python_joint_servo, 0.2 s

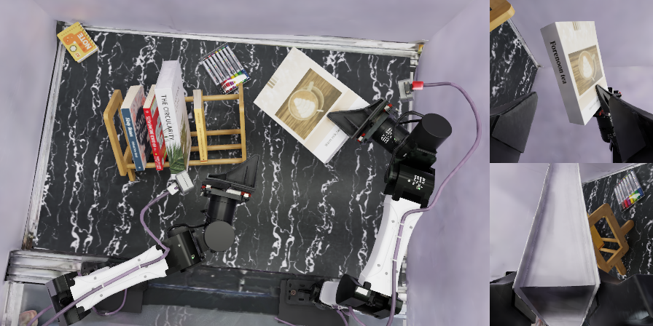R joints -14 101 105 -31 -61 41, 444 -251 370, 64 74 -23, 19 -44 -88, 42. L joints -63 92 81 0 -55 -89, 324 -64 360, 99 -12 -10, 8 -17 98, 86. Camera 212 -69 1231, 13 1 -99, 8 -100 0
right.servo_j([-0.247, 1.763, 1.833, -0.543, -1.058, 0.720])
right.gripper.move(0.042)
left.servo_j([-1.094, 1.602, 1.420, 0.008, -0.964, -1.558])
left.gripper.move(0.086)

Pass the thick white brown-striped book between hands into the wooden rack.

right.servo_j([-0.203, 1.802, 1.900, -0.627, -1.199, 0.990])
right.gripper.move(0.000)
left.servo_j([-1.131, 1.690, 1.437, 0.207, -1.036, -1.679])
left.gripper.move(0.087)
